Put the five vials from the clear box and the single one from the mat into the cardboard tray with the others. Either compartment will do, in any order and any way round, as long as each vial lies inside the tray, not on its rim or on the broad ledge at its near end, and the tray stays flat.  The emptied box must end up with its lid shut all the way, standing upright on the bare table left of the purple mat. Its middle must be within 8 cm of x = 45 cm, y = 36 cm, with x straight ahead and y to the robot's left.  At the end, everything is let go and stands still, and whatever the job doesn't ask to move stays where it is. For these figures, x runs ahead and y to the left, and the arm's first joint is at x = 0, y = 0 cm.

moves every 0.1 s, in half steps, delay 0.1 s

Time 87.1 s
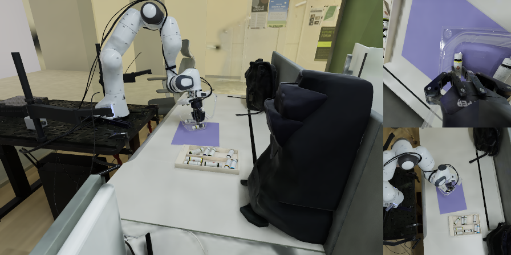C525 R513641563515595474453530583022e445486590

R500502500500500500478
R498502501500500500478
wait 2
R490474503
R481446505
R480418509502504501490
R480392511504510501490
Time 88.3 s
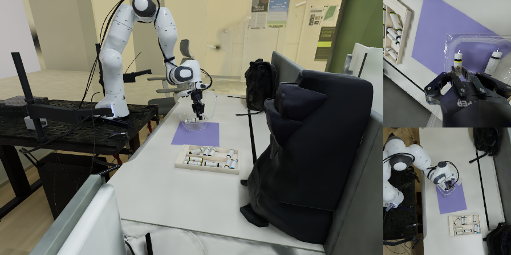C525 R513627563514596475461529587022e436477586

R501458415512514505490
R505476410510512506490
R510484411510510506490
R519486414510510506490
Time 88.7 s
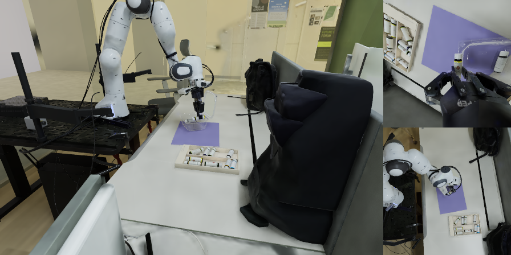C525 R513622550511597478470524592022e433473577

R525486415510510506490
R529490412508510506490
R531492411508508506490
R533496411510508506490
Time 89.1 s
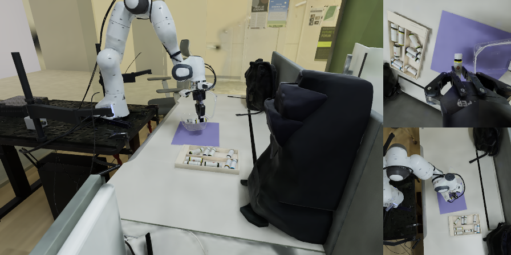C525 R514621536508598481478520595022e435474570

R533496413510508506490
R534496410510510506490
R534496410510510506490
R537496412512508505490
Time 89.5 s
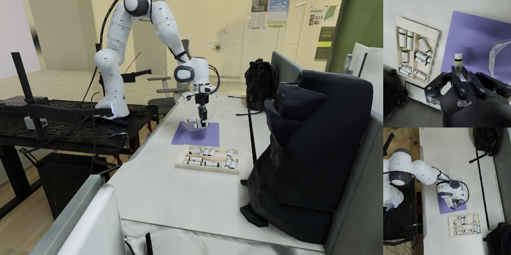C525 R517621522506599484486517598022e438477564

R537496412511508503490
R537496412511508503490
R536494410511510503490
R537494412513510503490
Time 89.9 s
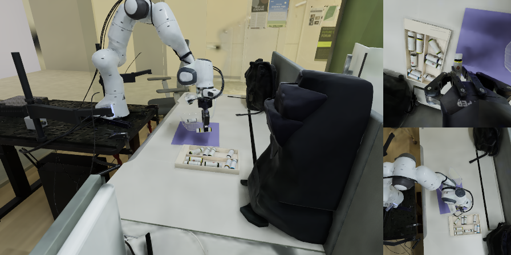C525 R520622508504599487494514599022e441481557

R539494411513508503490
R538494409513508503490
R538494409513508503490
R540496409513508503490
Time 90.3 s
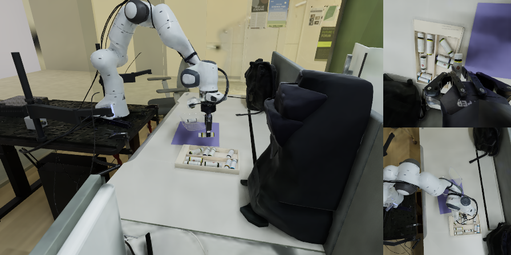C525 R523622494502599490502510599022e444486550

R541496411513508501490
R541496411515508500490
R539494413515508500490
R540494415515508500490
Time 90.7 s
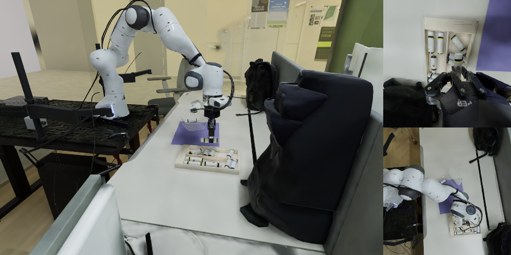C525 R526623481500600493509507599022e447492543

R539498420512508499490
R538502424512508499490
R536518439512504499490
R532530450510502499490
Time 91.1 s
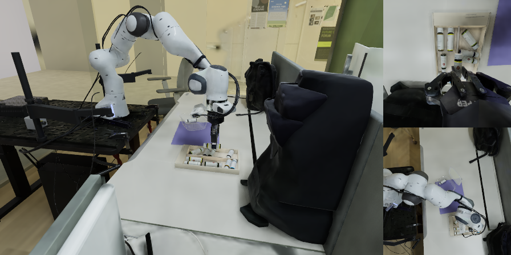C525 R528624469499600497516504599022e449500537

R528542466510500497490
R524546479508498498490
R520532489508496498490
R516520492507496496490
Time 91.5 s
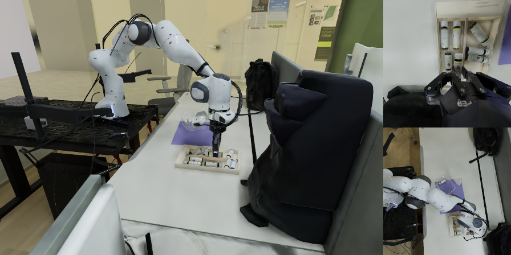C525 R530632465498600498519502598022e451509533

R515508494505496497490
R513500495505496497490
R513498495505496495490
R513498495505496495490
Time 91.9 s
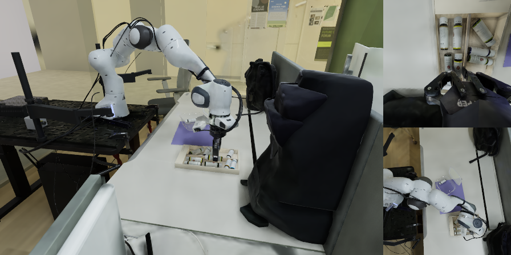C525 R530637465497600499518502598022e452513532

R513500493505496495490
R511500493505496495490
R511502493505496495490
R509500494505496495490
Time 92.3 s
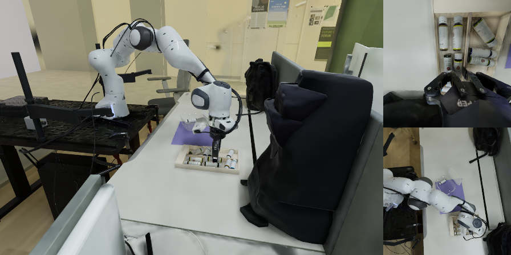C525 R530639465497600499518502598022e453514532

R507500494505496495490
R509496496505496495490
R511492495504496493490
R511488495504496493490
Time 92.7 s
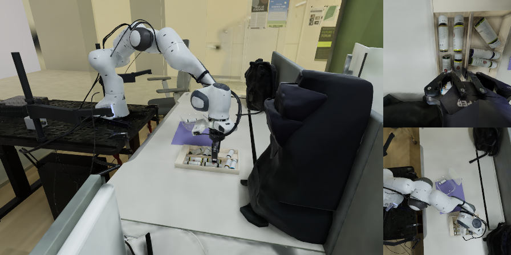C525 R529641465497600499519502598022e453515531

R511488495505496495490
R509488496505496495490
R509488496505496495490
R509488496505496495490
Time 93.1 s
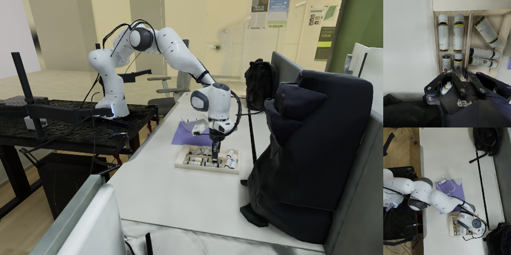C525 R530641465498600499518501598022e453515531

R507488496
R504490499
R501494502
R499496504
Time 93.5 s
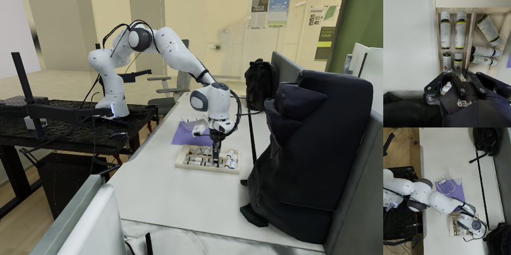C525 R531640464500600501517499599022e452515530

R497498505
R497498505
R497498503
R497498503
R497498503
R497496503
R497496503
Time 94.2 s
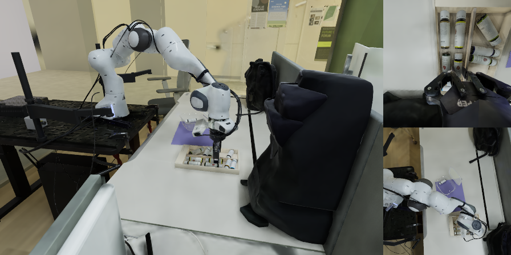C525 R531640464500600501517499599022e452515530

R498496501
hold
hold
hold
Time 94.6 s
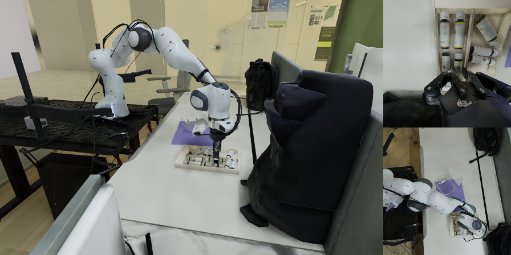C525 R531639464500600502517499599022e452514530

hold
R498502501498500501514
R498502501498500501509
R498500499498500501509
hold
